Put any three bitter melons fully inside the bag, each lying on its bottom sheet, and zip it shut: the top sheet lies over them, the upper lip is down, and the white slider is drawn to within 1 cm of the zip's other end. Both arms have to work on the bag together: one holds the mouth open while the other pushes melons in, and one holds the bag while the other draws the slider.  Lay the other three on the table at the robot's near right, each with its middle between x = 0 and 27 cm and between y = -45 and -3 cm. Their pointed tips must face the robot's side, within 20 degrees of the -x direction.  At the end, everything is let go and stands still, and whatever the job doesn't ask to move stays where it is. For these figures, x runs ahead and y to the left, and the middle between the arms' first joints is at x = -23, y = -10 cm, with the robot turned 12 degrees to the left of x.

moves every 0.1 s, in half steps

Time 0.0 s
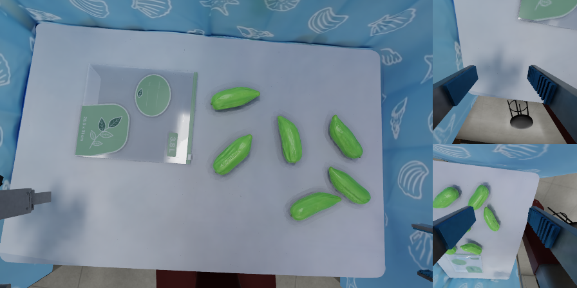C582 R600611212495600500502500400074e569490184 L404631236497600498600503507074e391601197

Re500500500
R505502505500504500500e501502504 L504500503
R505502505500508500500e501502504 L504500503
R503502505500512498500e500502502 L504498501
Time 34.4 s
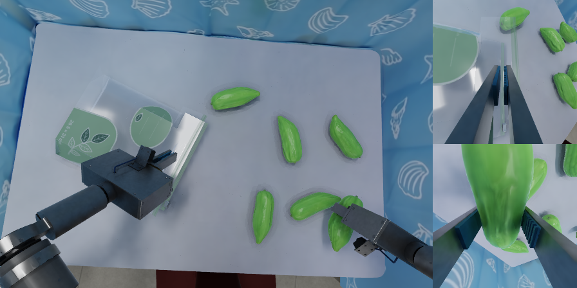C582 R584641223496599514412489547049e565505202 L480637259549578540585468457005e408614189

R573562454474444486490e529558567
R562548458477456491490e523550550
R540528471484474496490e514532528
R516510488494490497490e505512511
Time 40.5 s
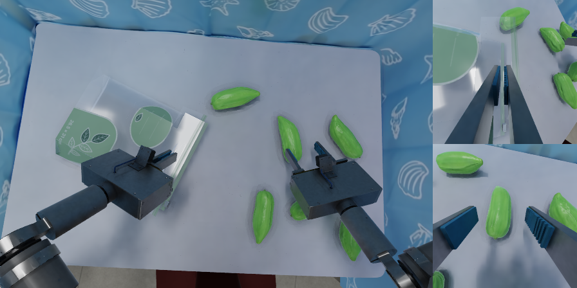C582 R559644263485571569598499522067e560526212 L480637259549578540585468457005e408614189

R498504502e496506499
hold
hold
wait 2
R498510500500500500507
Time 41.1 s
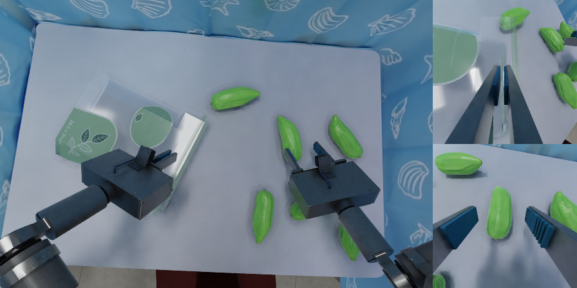C582 R559644264485570569598500521069e559527213 L480637259549578540585468457005e408614189

R496522499500500500507
R496528497e525524526
R496528497e534526531
R502520500
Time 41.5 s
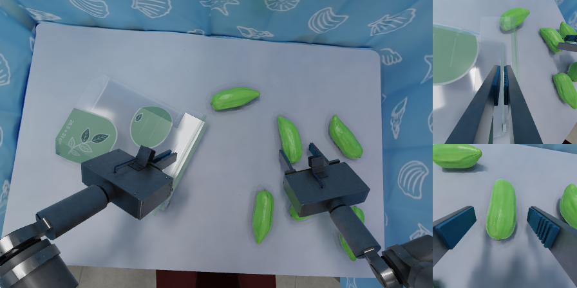C582 R557650263485570569598500521073e562532217 L480637259549578540585468457005e408614189

R498520500
R496524497
R496528497500502500500e535528525
R496528499e544530531
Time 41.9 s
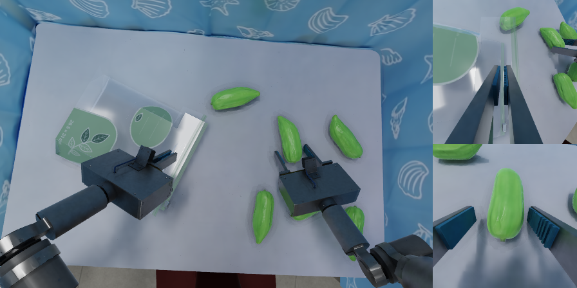C582 R556655263485570570598500521073e565537220 L480637259549578540585468457005e408614189

R502518500
R500506498500502500460
R498502498500500500460e509502505
R500500500500500500460e513500506
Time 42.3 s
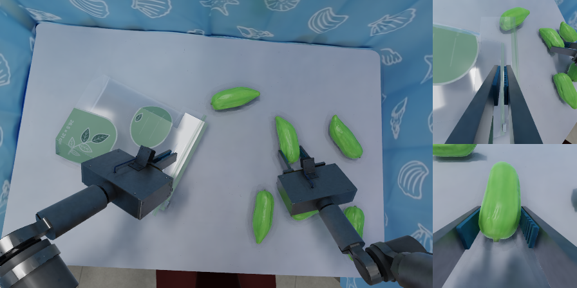C582 R556656263485570570598500520047e568539222 L480637259549578540585468457005e408614189

R502500500500500500460
R500500500500500500460
R500500500498500500460
R500466500
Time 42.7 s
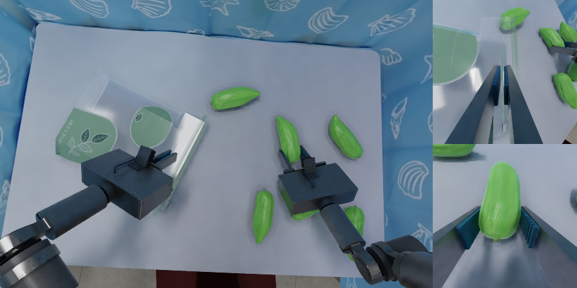C582 R556655263486571569598500520047e569537221 L480637259549578540585468457005e408614189

R500434500
R499420504
R500420502e542424488
R500454502e538460499
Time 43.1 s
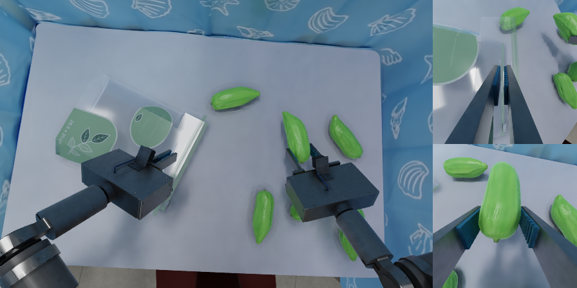C582 R556640263486570570598500521047e574523219 L480637259549578540585468457005e408614189

R501488504
hold
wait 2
R501500508502496498490e498504502
R505502533509488491490e493512503
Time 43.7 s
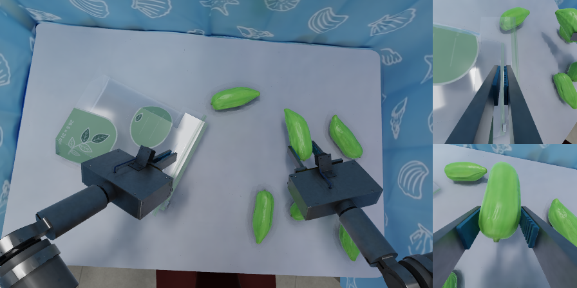C582 R557639265485569571597498523047e575523219 L480637259549578540585468457005e408614189

R511502564517474482490e487522504
R512500587522462473490e483528504
R508498598527452464490e479536503
R502498599528442458490e477540503
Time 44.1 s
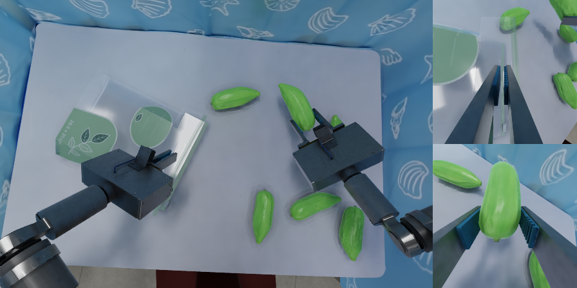C582 R559639285477560577582470548047e571529220 L480637259549578540585468457005e408614189

R497496592527436451490e480542501
R490496583526434445490e480540501
R484496570522434445490e480538499
R480498554519440448490e484534498
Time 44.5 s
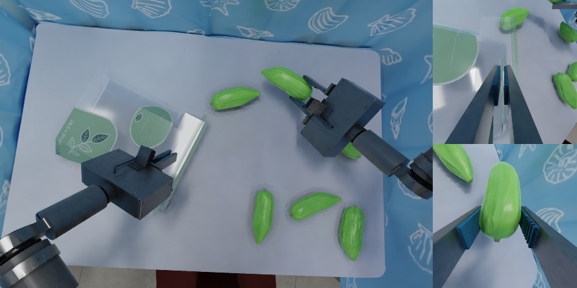C582 R556638302463558572532435569047e567537220 L480637259549578540585468457005e408614189

R478500539517448454490e486528498
R482500528513462465490e490522499
R490500515507478479490e494512499
R497502504501492492490e498504500
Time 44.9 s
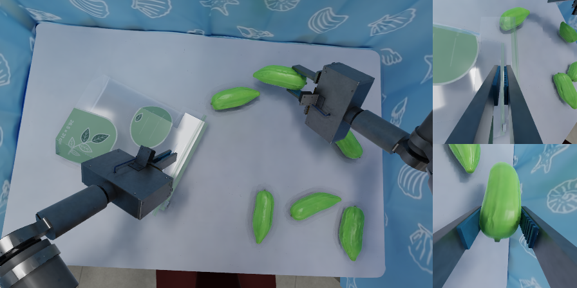C582 R553638307459561567499426567047e565541219 L480637259549578540585468457005e408614189

hold
hold
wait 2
R500512500
R498522498
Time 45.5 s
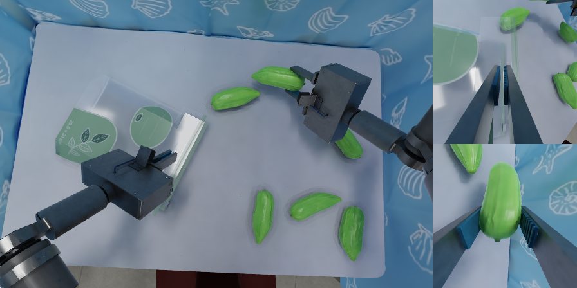C582 R552639307458561567499426567047e565542220 L480637259549578540585468457005e408614189

R499526496
R497528495e528506514
R499528496e534504517
R500526498
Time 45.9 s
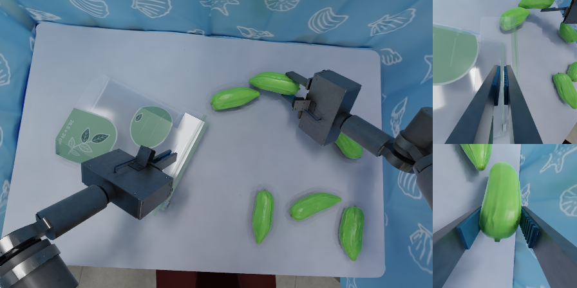C582 R552645306458561567498426567047e569544222 L480637259549578540585468457005e408614189

R498526498
R494516487
R489504478e510484503
R489500476e515478506
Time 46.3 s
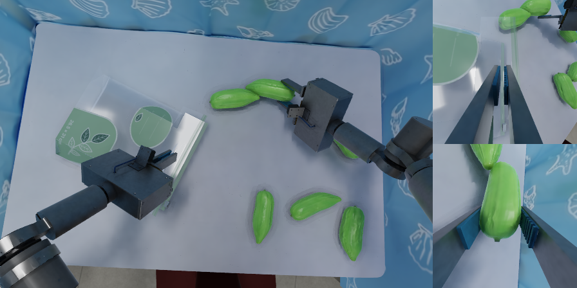C582 R550648303458562567498426567047e570545222 L480637259549578540585468457005e408614189

R489498476
R489498476
R489498478
R487500476e512486504
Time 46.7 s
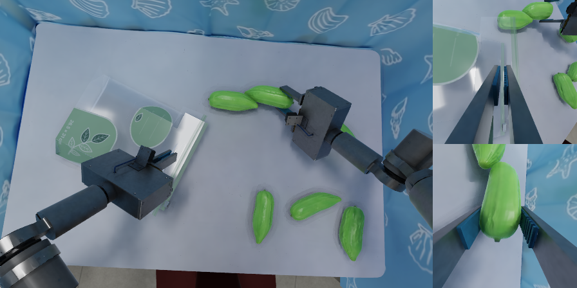C582 R548648297459562567498426567047e569542222 L480637259549578540585468457005e408614189

R487500478e519484507
R491498480
R489500476
R489500476
